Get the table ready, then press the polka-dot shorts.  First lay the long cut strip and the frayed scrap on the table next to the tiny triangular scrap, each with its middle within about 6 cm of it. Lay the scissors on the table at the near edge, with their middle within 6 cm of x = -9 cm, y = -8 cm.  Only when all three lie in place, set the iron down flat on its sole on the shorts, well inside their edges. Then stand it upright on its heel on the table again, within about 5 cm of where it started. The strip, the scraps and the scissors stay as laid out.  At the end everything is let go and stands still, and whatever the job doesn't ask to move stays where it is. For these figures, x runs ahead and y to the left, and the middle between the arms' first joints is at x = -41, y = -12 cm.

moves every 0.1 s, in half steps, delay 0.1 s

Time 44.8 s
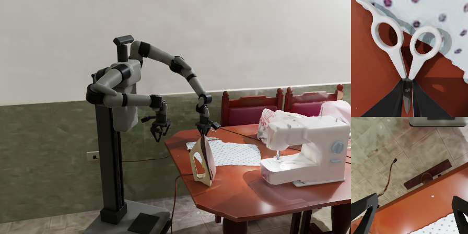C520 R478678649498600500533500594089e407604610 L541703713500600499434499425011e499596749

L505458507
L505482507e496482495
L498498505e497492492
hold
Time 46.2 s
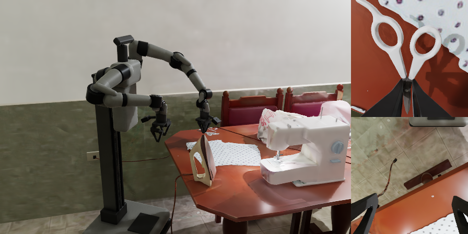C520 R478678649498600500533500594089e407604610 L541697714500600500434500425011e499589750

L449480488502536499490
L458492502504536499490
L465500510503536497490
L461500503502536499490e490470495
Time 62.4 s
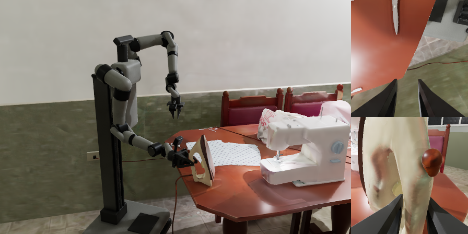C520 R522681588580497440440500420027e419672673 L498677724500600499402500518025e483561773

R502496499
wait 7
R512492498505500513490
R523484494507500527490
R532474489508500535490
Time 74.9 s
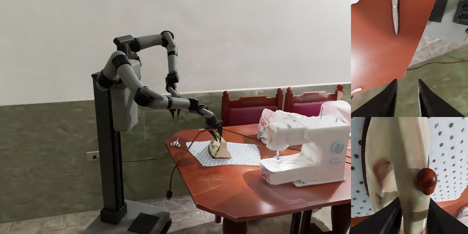C520 R559684661537592485592466518026e459614637 L498677724500600499402500518025e483561773

R523432458513526493490
R519450459510524492490
R513464470509522495490
R511470477507516495490
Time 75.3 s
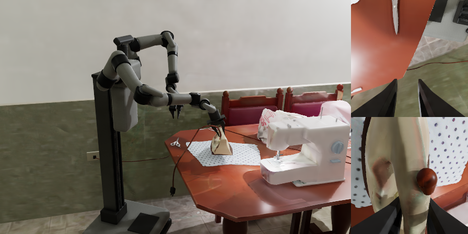C520 R561675654536592486593464500026e458612636 L498677724500600499402500518025e483561773

R512470474509516495490
R512468468510518492490
R511464464510520492490
R510466469508518493490
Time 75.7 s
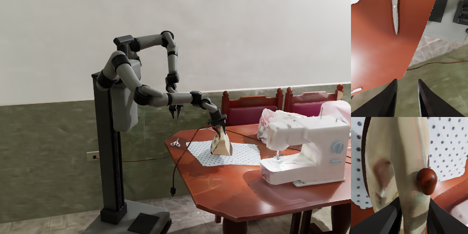C520 R562673651535593490592464487026e458613635 L498677724500600499402500518025e483561773

R510466469510516492490
R508466469510516492490
R508466468509518490490
R509466467509518490490
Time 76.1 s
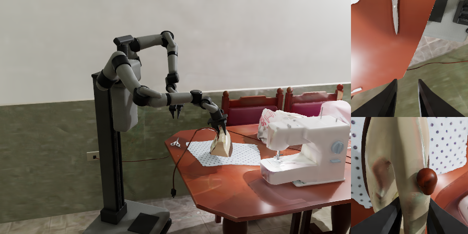C520 R561671646536593493590464474026e457613633 L498677724500600499402500518025e483561773

R508468468509518490490
R508470468509518490490
R507470466509518488490
R505472466507516489490
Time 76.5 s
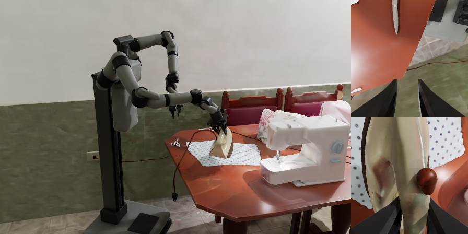C520 R561669640538592496584464461026e455615632 L498677724500600499402500518025e483561773

R503472467507516489490
R503472465509518490490
R502472463509518488490
R502472463507518489490
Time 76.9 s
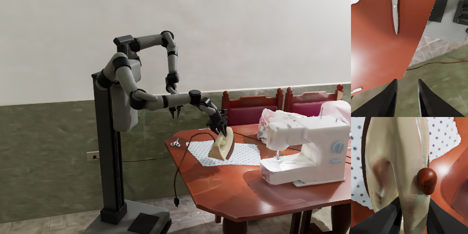C520 R560668635541591499578464449026e452617630 L498677724500600499402500518025e483561773

R501472466507518489490
R501472468507516489490
R501472466506516487490
R500472464506518487490
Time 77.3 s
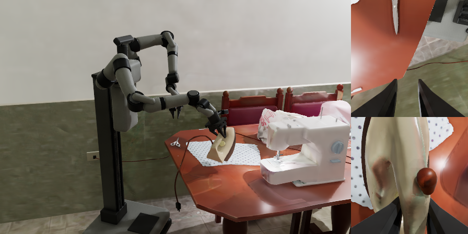C520 R559668630545589500570465438026e450619628 L498677724500600499402500518025e483561773

R502474476503512490490
R502476476503510490490
R501472472506514487490
R499470466506516487490
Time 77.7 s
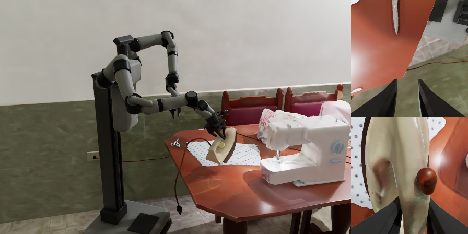C520 R558667625549587500563465430026e447622627 L498677724500600499402500518025e483561773

R495474462504518488490
R499476473501512491490
R500476477503510490490
R499472473504512488490
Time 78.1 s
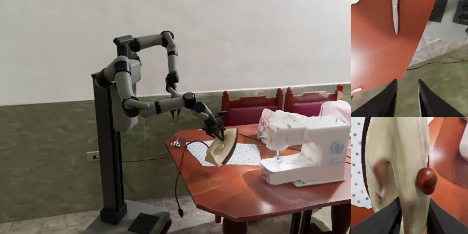C520 R556667620552585499554466423026e444625626 L498677724500600499402500518025e483561773

R497470467504516486490
R494474466504518486490
R498476475502512489490
R496478478502510489490
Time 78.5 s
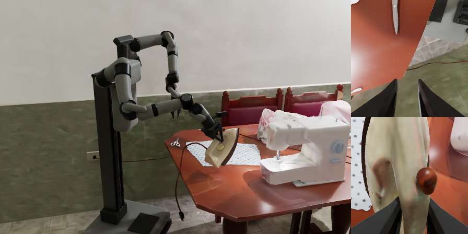C520 R555666616557582498545467417026e442629626 L498677724500600499402500518025e483561773

R495474474502512487490
R495470468504516486490
R492474467504518486490
R497476480500510489490
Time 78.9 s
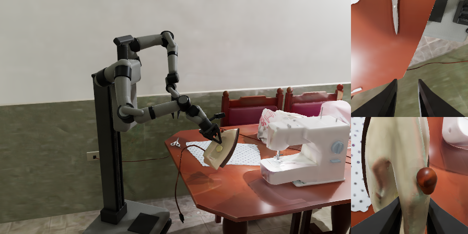C520 R552666611562579495534468412026e438634626 L498677724500600499402500518025e483561773

R498476482500510489490
R497474480502512487490
R493470469502518482490
R492474471503516484490e491532516
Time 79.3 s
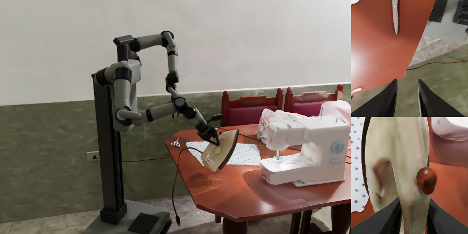C520 R549667606565575491524469408026e436639628 L498677724500600499402500518025e483561773

R493478479503514484490
R493478479503516484490
R493476475503518484490
R494474477501516485490
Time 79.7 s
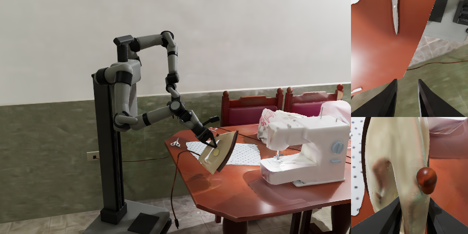C520 R546667602569571487513471405026e433645631 L498677724500600499402500518025e483561773

R495476480500514483490
R493478481500516483490
R492478477500516481490
R498474482500512481490
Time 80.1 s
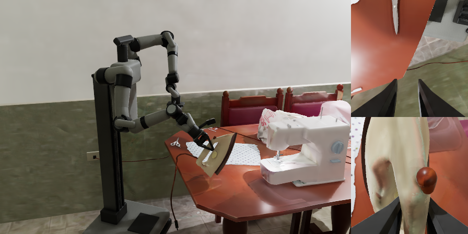C520 R543669596572566479497473404026e431651636 L498677724500600499402500518025e483561773

R498476484500512481490
R498476484497516480490
R495478480497516480490
R499478485498512482490
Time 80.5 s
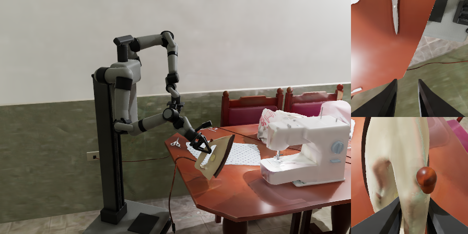C520 R540670593575560472484475404026e430657642 L498677724500600499402500518025e483561773

R498476482498514482490
R498474482495516479490
R495476480494518477490
R498478488496512482490
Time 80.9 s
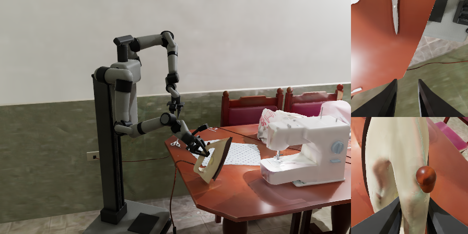C520 R537673589576553463470478407026e429662649 L498677724500600499402500518025e483561773

R498480488496514482490
R493484486495520479490
R488490485495520479490
R486498490495518479490
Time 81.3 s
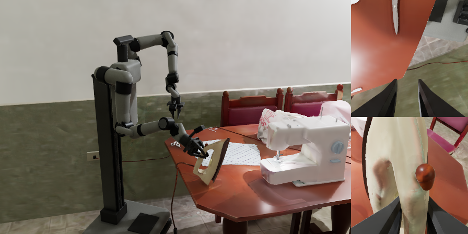C520 R535673587577543453458481412026e429665657 L498677724500600499402500518025e483561773

R482506491495518479490
R479514495496518478490
R478518499497512480490
R480518503498506482490
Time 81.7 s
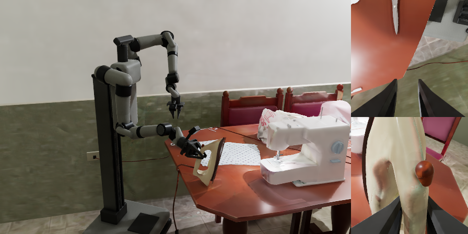C520 R532673586577529443445485418026e428668665 L498677724500600499402500518025e483561773

R482520504497504484490
R483524506498504488490
R485526505501504491490
R485530505501502491490
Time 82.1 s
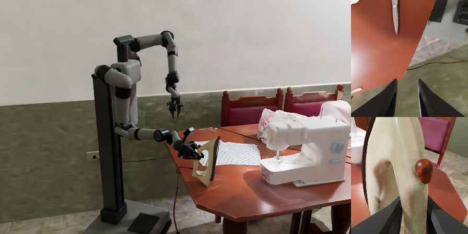C520 R530673586578518440441488420026e425670670 L498677724500600499402500518025e483561773

R485530505501500491490
R486532507501500491490
R487530507502500493490
R487532507502498495490
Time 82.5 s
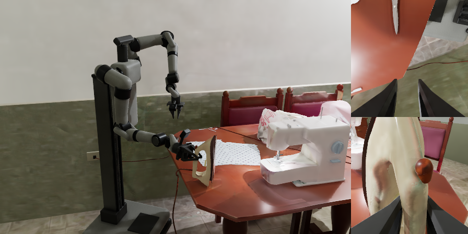C520 R527674586579507439440493421026e423671672 L498677724500600499402500518025e483561773

R489532506503498497490
R489532506503498497490
R490532508504500499490
R490532508502500499490
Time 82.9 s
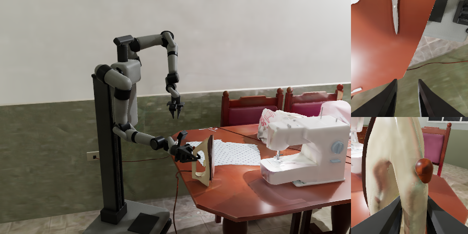C520 R526675587579502439439495421026e422671673 L498677724500600499402500518025e483561773

R492532507501498497490
R491534505503498497490
R492534507503498497490
R493532509503498497490
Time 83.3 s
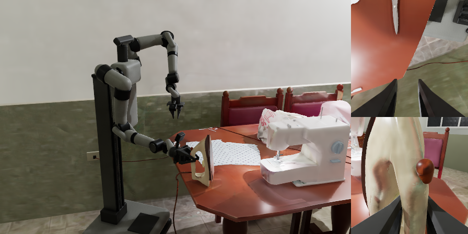C520 R524676587579496439439498421026e422672674 L498677724500600499402500518025e483561773

R493532509503498497490
R493532509503498497490
R494532508
R498530507
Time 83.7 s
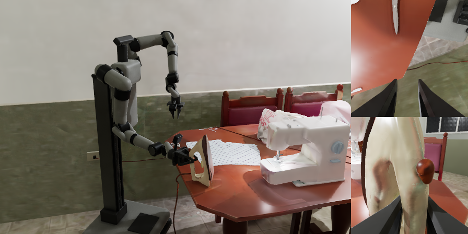C520 R522677587579491439439500421026e421672675 L498677724500600499402500518025e483561773

R500528506504498505490
R501526508504498505490
R501526508504498505490
R501524508504498505490
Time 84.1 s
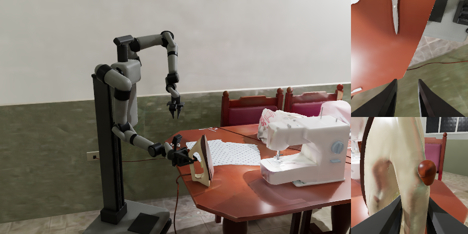C520 R522677587578491439438500421026e421672675 L498677724500600499402500518025e483561773

R502522506504498505490
R500522506504498505490
R503522508504498505490
R503522508504498505490
R502522506504498505490
R502522506504498505490
R502522506504498505530
R503522508504498505530
R503520508503498503525
R503500501500498500507
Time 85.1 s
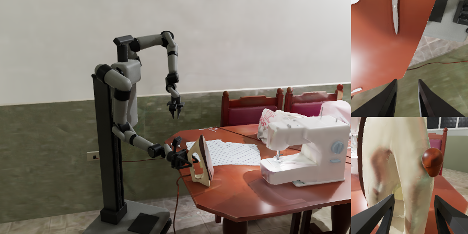C520 R521681587579494439438501421050e421672675 L498677724500600499402500518025e483561773

R504494501
R503494501
hold
R492498507
R482496515
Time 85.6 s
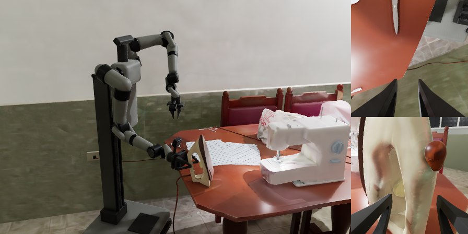C520 R521682588579495439439501421053e421672675 L498677724500600499402500518025e483561773

R476498521
R474508522
R476506521
R478502521
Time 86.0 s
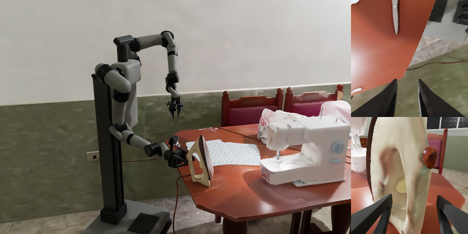C520 R517681591579494439439500421053e416673679 L498677724500600499402500518025e483561773

R478500521
R479502518
R489504512e478502499 Le499500498
R470470528
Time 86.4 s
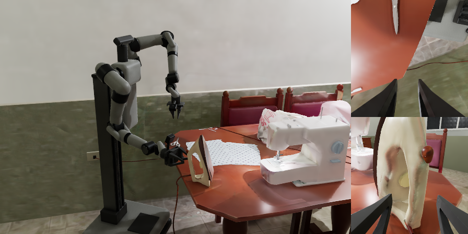C520 R513680594579494439439501421053e411674683 L498677724500600499402500518025e483561773

R446436545
R456454532
R483500512
R497514503
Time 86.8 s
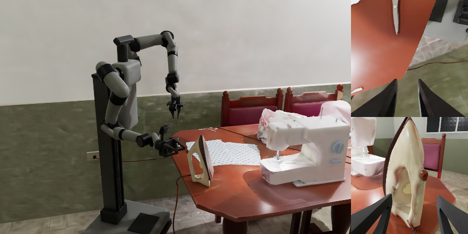C520 R506671600579493439439500421053e403673687 L498677724500600499402500518025e482561773

hold
hold
hold
hold
hold
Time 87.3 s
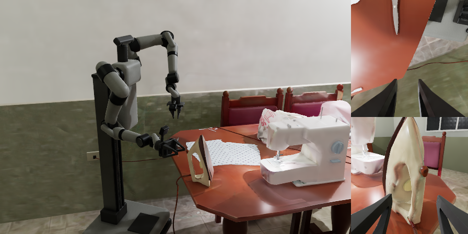C520 R506672600579494439439501421053e403673687 L498677724500600499402500518025e482561773

hold
hold
hold
hold
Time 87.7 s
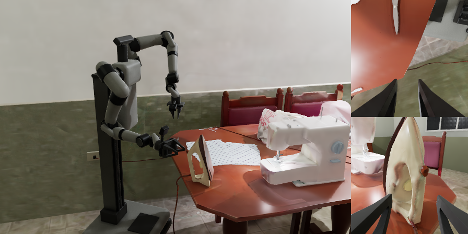C520 R506672600579494439439501421053e403673687 L498677724500600499402500518025e482561773

hold
hold
hold
hold
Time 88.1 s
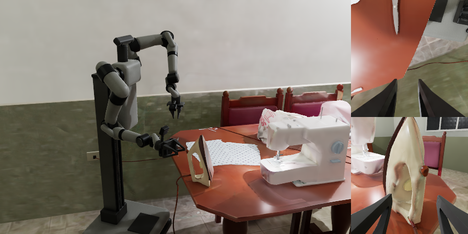C520 R506672600579494439439501421053e403673687 L498677724500600499402500518025e482561773

done
